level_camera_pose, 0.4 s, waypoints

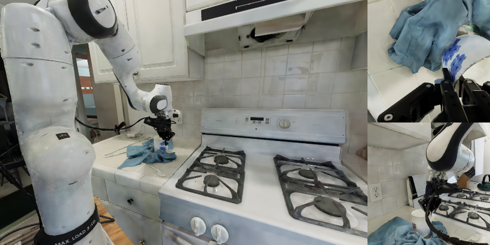R -120 313 838, -5 98 20, -80 -16 58, 6. Camera 396, -1 22 97, 100 4 0
R470578459495598520420484558006

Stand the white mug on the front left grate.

R471560461496598520420485558000
